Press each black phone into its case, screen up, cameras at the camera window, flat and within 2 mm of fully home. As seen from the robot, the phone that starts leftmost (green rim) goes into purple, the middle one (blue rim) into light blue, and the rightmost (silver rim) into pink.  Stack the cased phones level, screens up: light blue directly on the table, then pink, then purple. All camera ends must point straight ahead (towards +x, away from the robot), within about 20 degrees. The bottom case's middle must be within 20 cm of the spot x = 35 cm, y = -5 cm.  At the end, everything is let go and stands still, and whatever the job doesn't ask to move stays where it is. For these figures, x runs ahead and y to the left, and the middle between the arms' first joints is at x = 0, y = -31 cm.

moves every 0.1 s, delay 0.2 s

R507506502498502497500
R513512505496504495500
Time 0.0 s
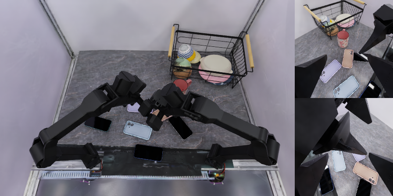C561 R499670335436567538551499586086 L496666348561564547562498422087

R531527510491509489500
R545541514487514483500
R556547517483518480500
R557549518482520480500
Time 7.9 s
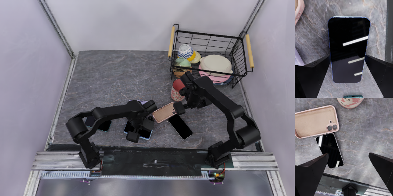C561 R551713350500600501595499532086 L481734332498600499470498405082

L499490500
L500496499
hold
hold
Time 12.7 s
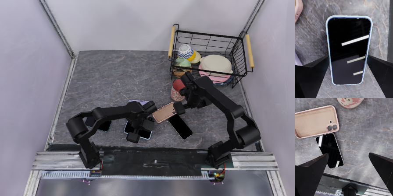C561 R551713350500600501595499532086 L481731332499600499469498405073

L473476535501523500500
L464491545501531501500
L459499552502536501500
L459499552502538501500
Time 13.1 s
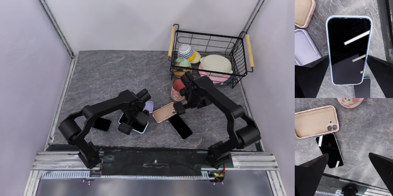C561 R551713350500600501595499532086 L471723343499600498445498417073

L459498553501539502500
L459499553501540502500
L460502550501540502500
L461505548501540502500
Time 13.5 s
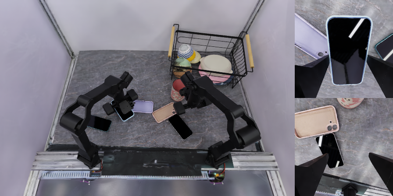C561 R551713350500600501595499532086 L453724367499600500407499463073

L472517535501529501500
L483527523501519501500
L495525510500508500500
L498517504
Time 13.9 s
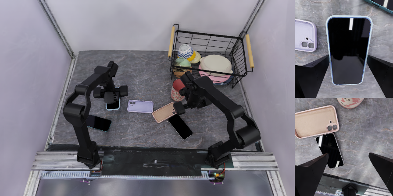C561 R551713350500600501595499532086 L443730379499600500400499497073

L500511500
L501509500
L500505501
L500504501
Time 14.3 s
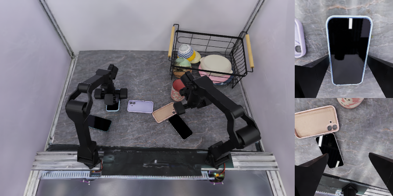C561 R551713350500600501595499532086 L443736379499600500400499500073

hold
hold
hold
hold
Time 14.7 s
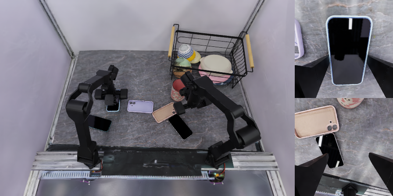C561 R551713350500600502595499533086 L443736379499600500400499500074

R495507495505498503500 L500500500500500500514
R491515489510495504500 L501500500500500500514
R482531477520488509500 L500488500500500500510
R476542468527483513500 L500476499
R479537472523485512500 L504460488500489500500
R485524481515490509500 L509451476500479499500
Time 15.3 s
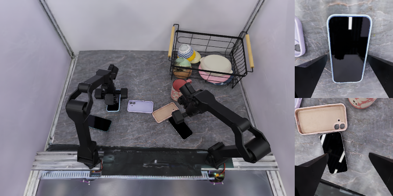C561 R544725340484595528587500549086 L443730379499600501400499498085

R494510492507496505500 L517457458500462498500
R499504497502499502500 L521467443499451498500
L525485435499447498500
L524496435499448498500
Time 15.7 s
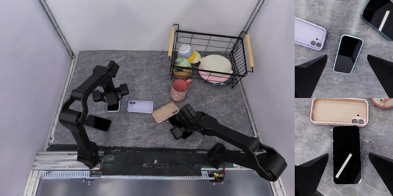C561 R541730337477590536584500554086 L450715361499600500416499446085

L524502434498451498500
L525501435499453498500
L525501434499457499500
L525501435499460499500
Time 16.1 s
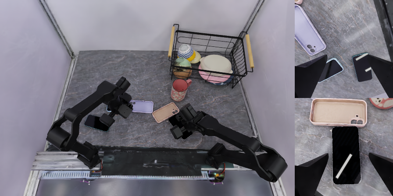C561 R541730337477590536584500554086 L460714335499600499467499406085

L523500438499464499500
L522500439498467499500
L516500457499478500500
L510500473499487500500
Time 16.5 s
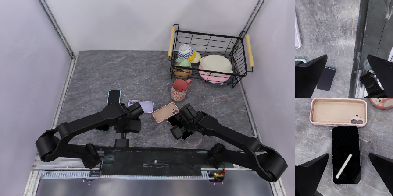C561 R541730337477590536584500554086 L469714311499600499514499401085

L504499490500495500500
L501500497
L500500500
hold
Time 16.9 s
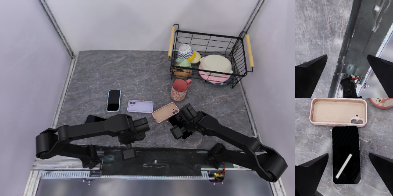C561 R541730337477590536584500554086 L471714306499600499522499402085

hold
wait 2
R497505500500499500500
R494511499
R496513499
